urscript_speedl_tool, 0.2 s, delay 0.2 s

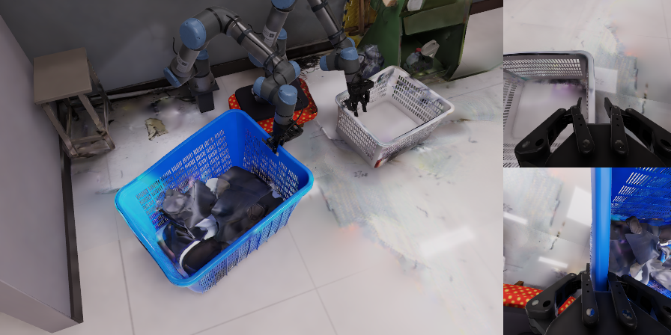R 100 1300 1001, -10 98 -15, -77 -17 -61, 26. L 527 1342 1260, 30 85 -43, -85 3 -53, 49. Camera 1650, -1 82 57, 100 1 0

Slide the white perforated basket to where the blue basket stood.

speedl(in_tool([-0.028, 0.007, -0.001, -0.01, -0.01, -0.04]), a=5) # right
rq_move(255) # right
speedl(in_tool([0.000, 0.000, 0.000, 0.00, 0.00, 0.00]), a=5) # left
rq_move(111) # left
